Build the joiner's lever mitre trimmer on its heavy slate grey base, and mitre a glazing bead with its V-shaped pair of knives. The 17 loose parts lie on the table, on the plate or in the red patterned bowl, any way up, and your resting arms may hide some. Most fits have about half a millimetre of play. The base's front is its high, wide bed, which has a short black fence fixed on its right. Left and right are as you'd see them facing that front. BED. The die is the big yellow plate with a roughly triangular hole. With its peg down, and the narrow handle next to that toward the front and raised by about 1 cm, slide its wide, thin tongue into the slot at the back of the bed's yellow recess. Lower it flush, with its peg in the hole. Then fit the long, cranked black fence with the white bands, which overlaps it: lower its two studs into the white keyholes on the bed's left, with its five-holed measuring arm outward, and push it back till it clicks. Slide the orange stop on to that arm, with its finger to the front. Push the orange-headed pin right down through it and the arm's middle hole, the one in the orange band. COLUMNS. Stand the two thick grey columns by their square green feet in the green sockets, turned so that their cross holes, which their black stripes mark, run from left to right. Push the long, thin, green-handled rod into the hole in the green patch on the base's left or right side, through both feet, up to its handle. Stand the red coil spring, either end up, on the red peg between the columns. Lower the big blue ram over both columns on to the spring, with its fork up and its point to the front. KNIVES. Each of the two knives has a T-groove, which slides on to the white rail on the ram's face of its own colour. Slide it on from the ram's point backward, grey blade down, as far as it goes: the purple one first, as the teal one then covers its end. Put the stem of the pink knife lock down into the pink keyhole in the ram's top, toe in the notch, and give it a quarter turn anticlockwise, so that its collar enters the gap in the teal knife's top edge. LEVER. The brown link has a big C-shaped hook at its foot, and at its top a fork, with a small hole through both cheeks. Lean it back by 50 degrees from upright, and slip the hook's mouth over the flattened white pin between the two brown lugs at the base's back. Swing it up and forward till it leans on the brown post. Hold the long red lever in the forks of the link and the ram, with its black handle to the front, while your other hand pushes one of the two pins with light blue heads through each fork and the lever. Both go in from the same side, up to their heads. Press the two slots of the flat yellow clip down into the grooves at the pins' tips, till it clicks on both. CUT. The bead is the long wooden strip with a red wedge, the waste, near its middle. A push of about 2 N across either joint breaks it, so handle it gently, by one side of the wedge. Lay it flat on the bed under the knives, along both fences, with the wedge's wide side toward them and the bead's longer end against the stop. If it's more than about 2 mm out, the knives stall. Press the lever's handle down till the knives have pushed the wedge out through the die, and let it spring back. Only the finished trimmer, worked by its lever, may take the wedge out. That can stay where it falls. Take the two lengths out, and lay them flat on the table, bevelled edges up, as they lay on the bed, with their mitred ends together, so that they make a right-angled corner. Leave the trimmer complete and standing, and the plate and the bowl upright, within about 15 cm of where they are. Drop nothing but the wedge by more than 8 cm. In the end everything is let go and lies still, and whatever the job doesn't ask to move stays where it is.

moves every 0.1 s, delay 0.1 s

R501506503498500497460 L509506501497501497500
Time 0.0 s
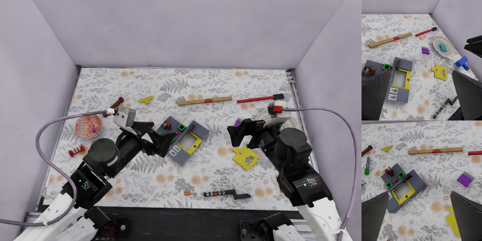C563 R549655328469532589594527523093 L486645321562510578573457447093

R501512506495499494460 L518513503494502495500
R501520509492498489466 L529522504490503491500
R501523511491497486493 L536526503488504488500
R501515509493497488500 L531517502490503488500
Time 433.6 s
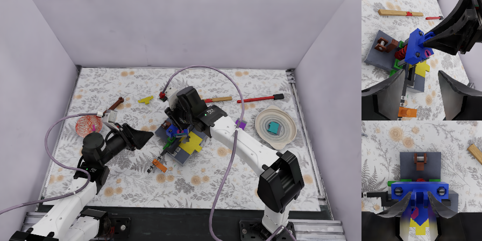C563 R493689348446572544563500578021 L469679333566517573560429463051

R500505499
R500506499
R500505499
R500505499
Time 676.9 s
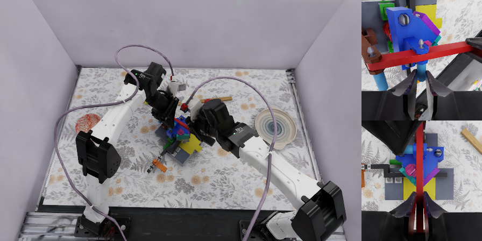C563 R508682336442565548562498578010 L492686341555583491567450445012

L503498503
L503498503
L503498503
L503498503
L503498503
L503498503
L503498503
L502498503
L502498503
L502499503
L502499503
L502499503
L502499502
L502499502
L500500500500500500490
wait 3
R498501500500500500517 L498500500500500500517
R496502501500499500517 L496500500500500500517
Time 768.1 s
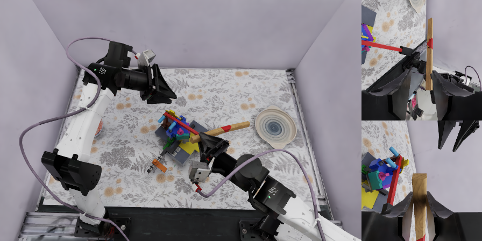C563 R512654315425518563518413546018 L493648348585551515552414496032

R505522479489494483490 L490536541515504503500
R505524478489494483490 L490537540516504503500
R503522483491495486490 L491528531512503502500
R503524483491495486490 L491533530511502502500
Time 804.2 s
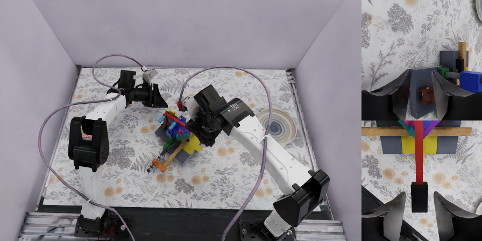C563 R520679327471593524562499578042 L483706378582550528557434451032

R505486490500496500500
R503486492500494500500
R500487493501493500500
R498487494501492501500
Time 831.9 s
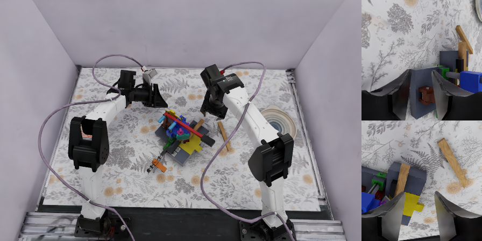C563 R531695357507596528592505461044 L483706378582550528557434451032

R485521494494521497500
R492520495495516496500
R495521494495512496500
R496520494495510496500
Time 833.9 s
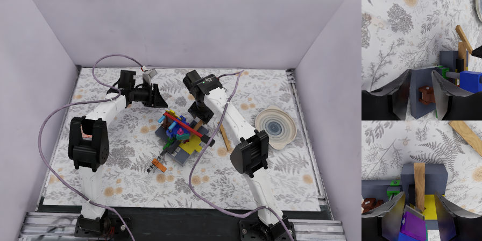C563 R522703357517596520578499437044 L483706378582550528557434451032

R500495501
R499495501
R499495501
R499495501
R499495501
R500497501
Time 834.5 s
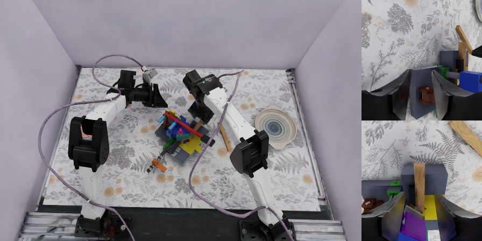C563 R522703357517596520578499437044 L483706378582550528557434451032

R500498500
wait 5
R502503503
R503508505
R503513506
R503517507
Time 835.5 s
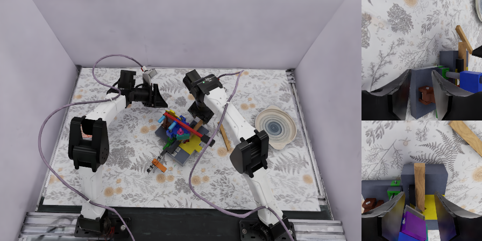C563 R522703357517596520578499437044 L483706378582550528557434451032

R501517508
R500516509
R501514509
R502513508
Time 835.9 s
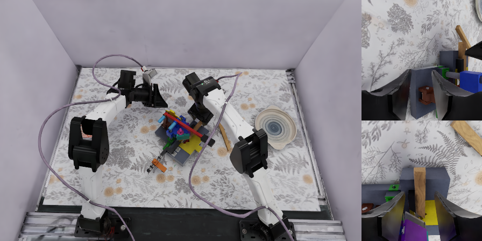C563 R521707357518596520578499437044 L483706378582550528557434451032

R504513507
R504511507
R505510506
R506508506
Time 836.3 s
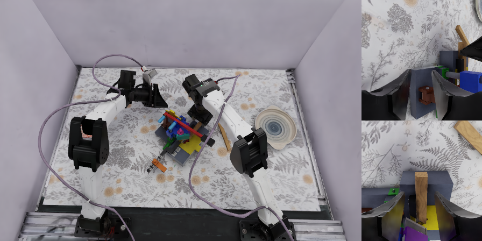C563 R521710358518596519578499437044 L483706378582550528557434451032

R507507505
R506503505
R505499506502499502500
R504497506502499502500
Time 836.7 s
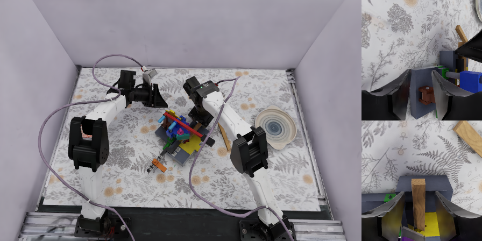C563 R522714357518597518578497437044 L483706378582550528557434451032

R504496505502499502500
R504496505
R504496504
R504496504
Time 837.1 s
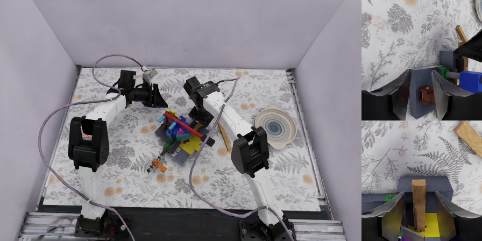C563 R522714358518597519578498437044 L483706378582550528557434451032

R504496504
R502497503
R499497501
R497498499
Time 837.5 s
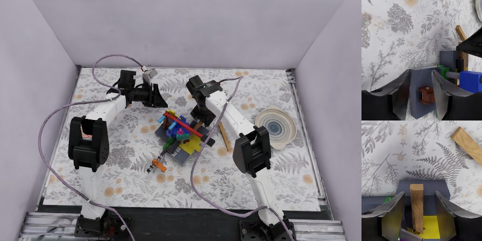C563 R524713359517596520578499437044 L483706378582550528557434451032

R496499498
R497500498
R497501499
hold
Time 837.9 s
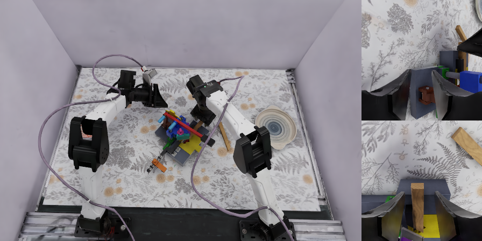C563 R524713359517596520578500437044 L483706378582550528557434451032

R499500500500500500460
R500500500500500500460
R500500500500500500469
R500500500500501500484
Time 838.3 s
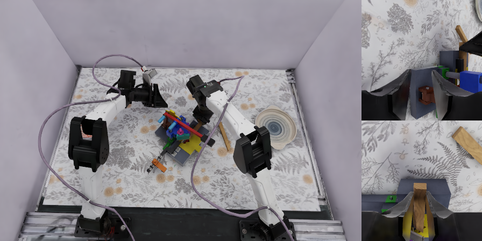C563 R524713359516597520578500437017 L483706378582550528557434451032

R500501500500500500484
R500500500500500500484
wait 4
R503500500
R505499500
R509497499
R512496498
R517494500
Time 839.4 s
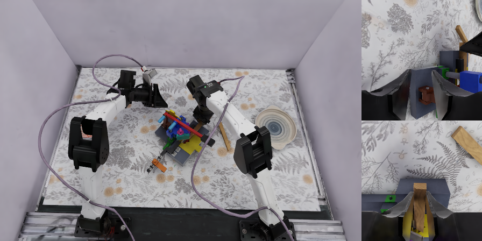C563 R524713358516597520578500438017 L483706378582550528557434451032

R521492502501501500490
R524490504501503500490
R526489504501503500490
R529488505501505500490
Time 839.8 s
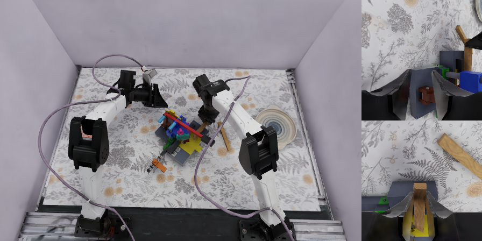C563 R530711358517597520577499436017 L483706378582550528557434451032

R532489504500507500490
R537490501500510500490
R539491498500512500490
R543494489499515500490
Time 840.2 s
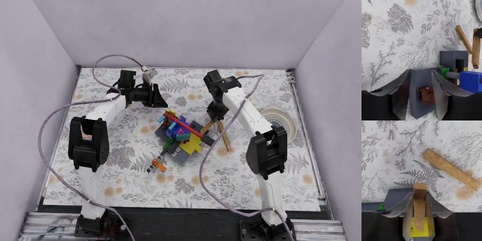C563 R540707359518597519572500431017 L483706378582550528557434451032

R542494486500517500490
R541496481501518500490
R540498479502518500490
R530500485502515500490
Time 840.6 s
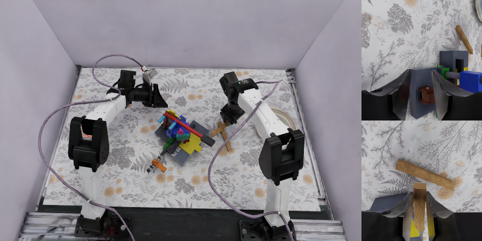C563 R553706353521597514562498421017 L483706378582550528557434451032

R530502485503515500490
R531505484503516499490
R530508480501515499490
R534507480502516499490
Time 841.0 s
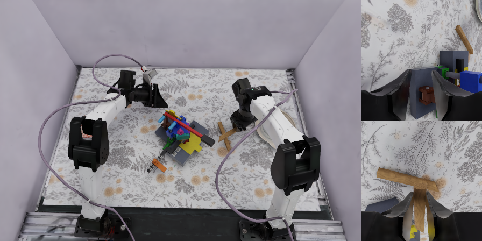C563 R561706345522597511551498414017 L483706378582550528557434451032

R535508481503516499490
R528509485502514498490
R528514487501514498490
R527517491502514498490
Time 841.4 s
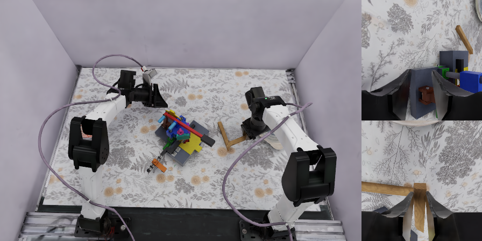C563 R570707338523597509539499408017 L483706378582550528557434451032

R523518491501511498490
R522521494501510498490
R516520501502509498490
R514521502502508498490
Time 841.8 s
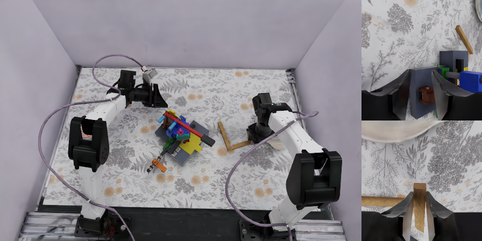C563 R576711334523597507531499405017 L483706378582550528557434451032

R511521502501507498490
R509521503500505497490
R507520503500504497490
R506520502499504497490
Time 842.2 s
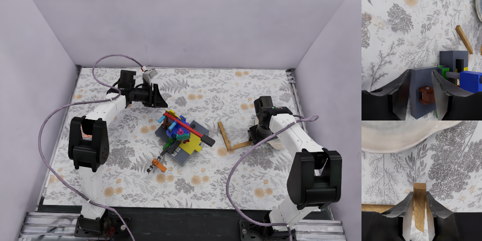C563 R577715335523597509527502404017 L483706378582550528557434451032

R505522500497504497490
R504523499497503497490
R503524498496503497490
R503523497496502497490
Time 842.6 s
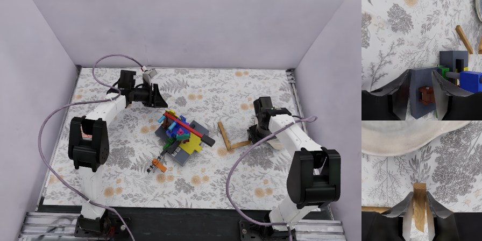C563 R577717336523597510526504404017 L483706378582550528557434451032

R503520497496503497490
R504519497496503497490
R504518496496503497490
R504517495496502497490
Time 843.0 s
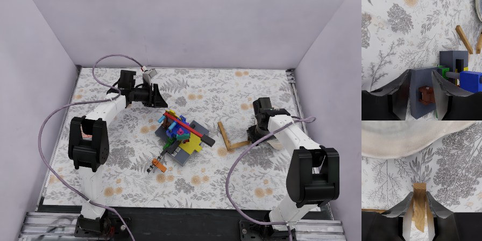C563 R577718337523597510526504403017 L483706378582550528557434451032

R504517495495502497490
R504516495495502497490
R504516495495502497490
R504513495496502497490
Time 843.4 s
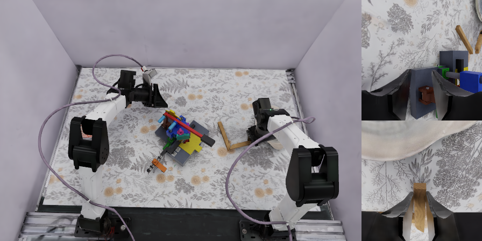C563 R578720336524597509525503403017 L483706378582550528557434451032

R503507497498501498490
R502502498
R500500500
hold
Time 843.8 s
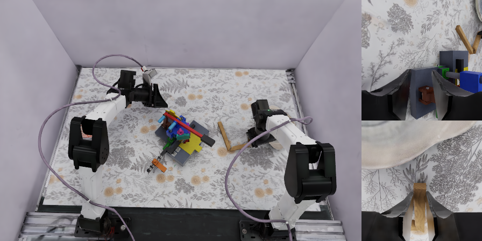C563 R579722336526596506524500403017 L483706378582550528557434451032

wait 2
R499501500
R498502500
R498502500
R498503500
R499503500499499501490
R499503500
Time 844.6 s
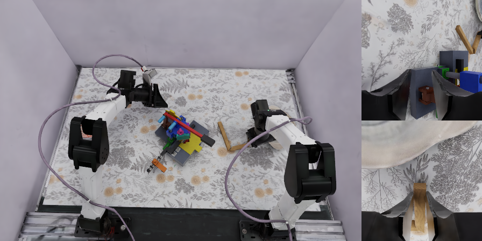C563 R578722336526596506524500403017 L483706378582550528557434451032

R499503500
R498503501
R500503501
R501502501500500502490
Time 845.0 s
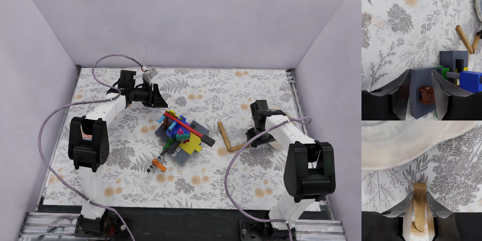C563 R578723336526596506524499403017 L483706378582550528557434451032

hold
hold
hold
hold
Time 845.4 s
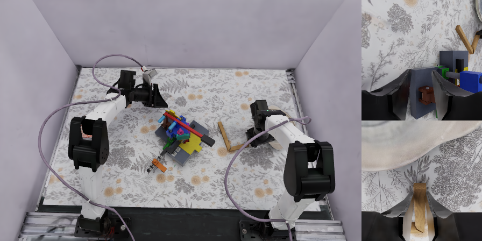C563 R578724336526596506524500403017 L483706378582550528557434451032

R498501499
R496501499
R496501500
R497501500
R498501500
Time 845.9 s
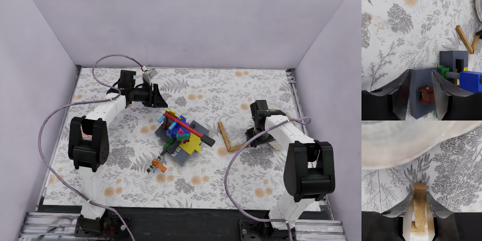C563 R578724336525597506524500403017 L483706378582550528557434451032

R498500500
R498500500
R498500501
R498500501
R497500501
R497499501
R497499501
R498500501
R498499501
R498499501
R498500501
R498499501
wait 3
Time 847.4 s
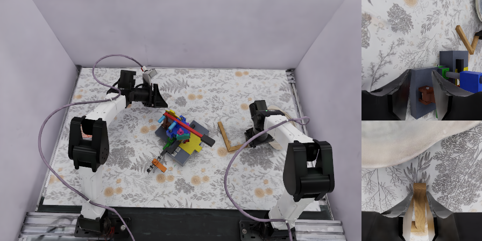C563 R577724336524597506524500403017 L483706378582550528557434451032

hold
hold
R500499502
hold
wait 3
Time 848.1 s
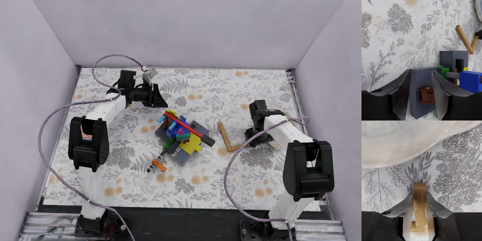C563 R577724336524597506524500403017 L483706378582550528557434451032

R500500501500499501517
R500500501500499501517
R500500500500499501516
hold
hold
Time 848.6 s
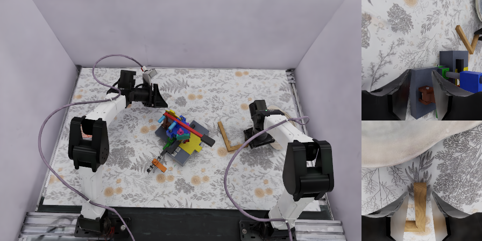C563 R577724336524597506524500403033 L483706378582550528557434451032

R502499499
R502499499
R502499499
hold
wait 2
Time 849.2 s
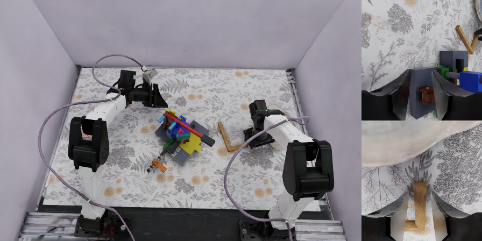C563 R576724336523597506525500403033 L483706378582550528557434451032

R500497499500500499527 L497499500500499500527
R499495499501500499527 L495498500500499500527
R499492499501500500520 L494495499500499500520
R499488499 L493493498
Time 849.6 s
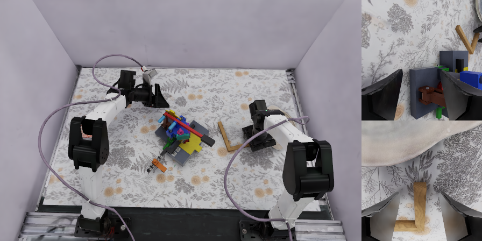C563 R576724336523597506525500403059 L483706378582550528557434451058

R499484498 L490489497
R497479497 L487485495
R496473498 L483480494
R495469497 L482475494
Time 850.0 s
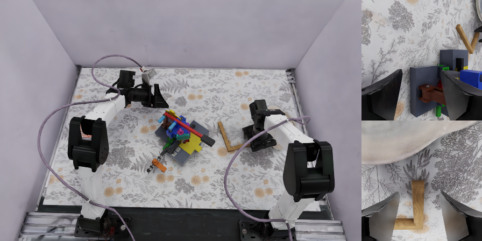C563 R576723336523597505525499403060 L481706377581551528558434453059

R493466495 L482472493
R492464493 L483472491
R490460491 L484472491502502499500
R490458490 L484471491502503499500
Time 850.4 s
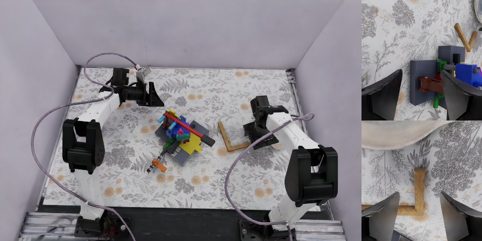C563 R575715336523597507527500404060 L477701376580552529559434454059

R490458490 L485471493503503499500
R491461490499503499500 L487472495503503499500
R492467491499503499500 L490474495503502499500
R493473491498503499500 L493477495503502498500
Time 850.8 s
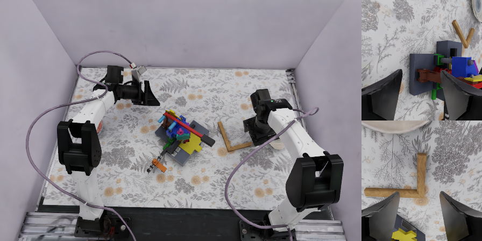C563 R572704336523597508527502404060 L473697375580553528559434454059

R495478491498503499500 L495479496504502498500
R496480493499503499500 L495480497504502498500
R497482495500503499500 L495482497504502499500
R497485495500503499500 L495483498504502499500
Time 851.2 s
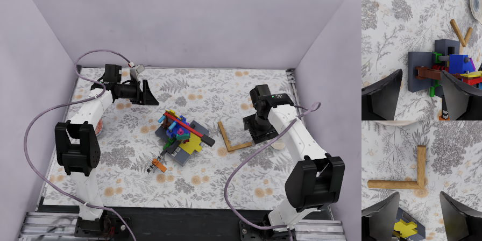C563 R571699335523597507527500404060 L472696374581552528559433454059

R497486496 L495482498504502499500
R496486497 L495481499504502499500
R496486499 L495480499504502498500
R497490498 L496481500504501498500
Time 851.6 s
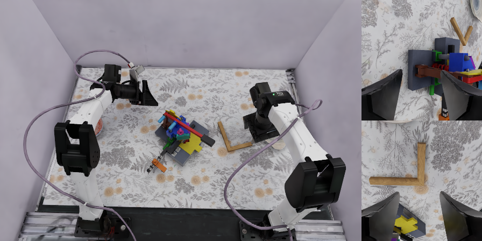C563 R570695335523597507527501404060 L471695374580553527559433455059

R498494497 L496482499504501498500
R499498496499503499500 L497483499504501498500
R499498496 L497483499504501498500
R499498497 L497485499504501499500
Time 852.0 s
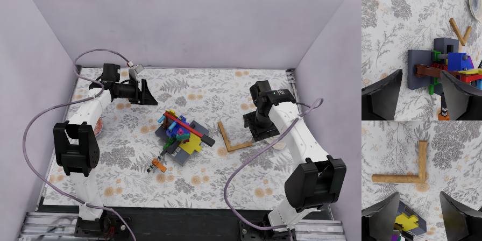C563 R570694335523597507526501404060 L471694374581552528559433454059

R499498497 L498491500
R499498498 L500497500
hold
L501503500
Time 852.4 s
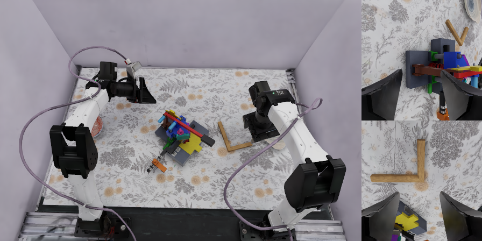C563 R569694335523597506525500403060 L470690374582550529558434451059

L501503501
L501503501
L501503501
L501503501
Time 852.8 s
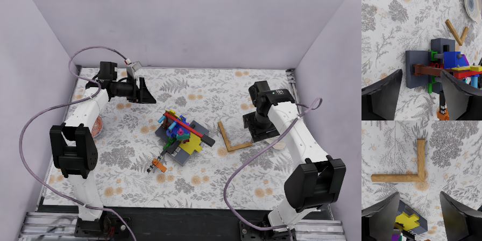C563 R569693334523597506524500403060 L470690374582550529558434451059

L501503501
L500503501
L500503500
L500504500
L500504500
L500503500
L500503500
L500503500
L500503500
L500503500
L500503500
L500503500
L500503500
L500503500
L500503500
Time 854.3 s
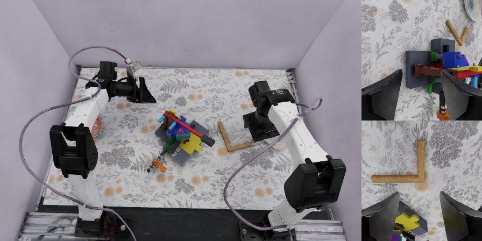C563 R569693335524597506524500403060 L470690374582550529558435451059

hold
hold
hold
hold
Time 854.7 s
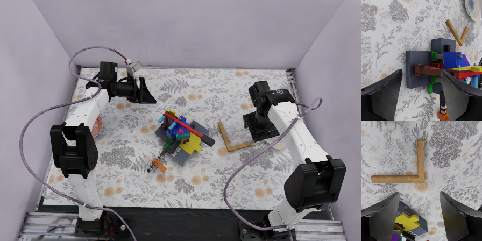C563 R569693335524597506524500403060 L470690374582550528558434451059

hold
hold
hold
hold
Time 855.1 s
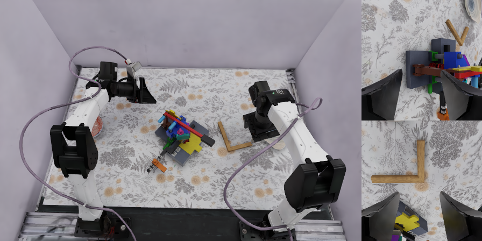C563 R569693335524597506524500403060 L470690374582550528558434451059

done
